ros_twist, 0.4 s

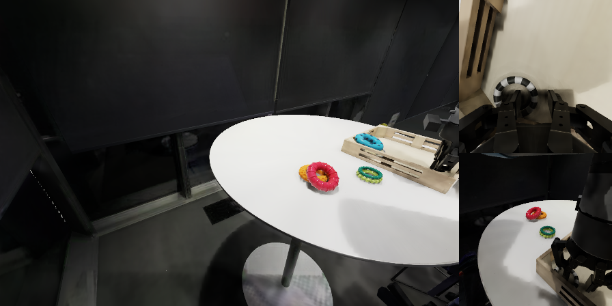R 363 -239 23, 0 0 -100, 33 -94 1, 36. Camera 278 551 364, 76 -43 -50, -50 -87 -2

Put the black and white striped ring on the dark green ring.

twist: {linear: {x: -0.001, y: 0.001, z: 0.001}, angular: {x: 0.00, y: 0.00, z: 0.00}}
gripper: {position: 0.000}
